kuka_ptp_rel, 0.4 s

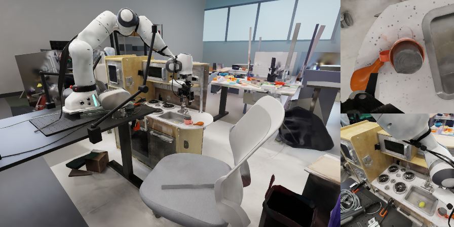R joints -10 48 -28 -101 33 142 -44, 526 -379 161, 0 0 -100, 21 98 0, 88. Camera -438 -1121 557, 69 63 -36, 68 -73 0

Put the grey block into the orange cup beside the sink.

END
